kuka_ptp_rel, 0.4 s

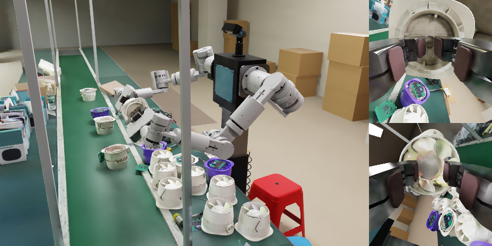R joints 161 -57 -156 -45 160 82 -34, 574 -94 359, 0 100 0, 51 0 -86, 67. L joints -132 -94 92 -71 -87 92 30, 573 -16 365, -7 -100 -3, -82 4 58, 26. Camera 901 1618 908, -32 -88 -34, -94 34 0

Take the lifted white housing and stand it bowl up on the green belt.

R: GRIP(101.0)
L: PTP_REL {A1 -0.22, A2 -0.05, A3 0.15, A4 0.50, A5 0.01, A6 -0.18, A7 0.27}
L: GRIP(25.9)
